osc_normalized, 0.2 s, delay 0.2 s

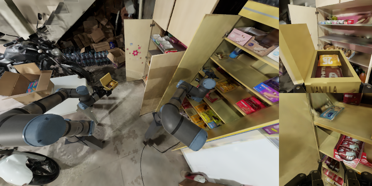R 172 -821 554, 54 -58 -61, -75 -66 -4, 38. L 348 91 405, 72 -66 -22, -67 -74 0, 79. Camera -324 -13 1188, 57 -20 -80, -21 -97 10

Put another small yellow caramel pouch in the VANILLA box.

[-0.164, -0.163, 0.074, -0.037, -0.003, -0.218, 0.12, 0.000, 0.000, 0.000, 0.000, 0.000, 0.000, -0.40]
